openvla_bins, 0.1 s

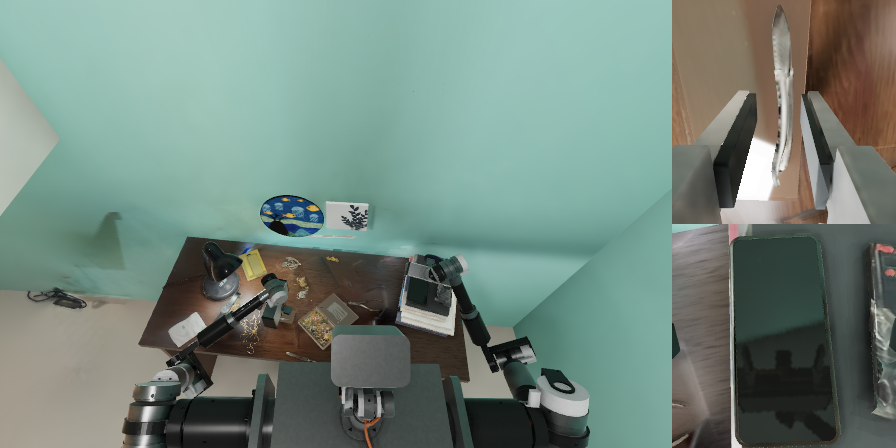R 323 185 1252, 12 15 98, 96 24 -16, 82. L -217 355 1316, -2 61 79, -20 78 -60, 17. Camera 1281, 3 -62 -79

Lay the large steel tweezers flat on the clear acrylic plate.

128 128 128 128 128 128 255 128 127 126 128 128 128 64
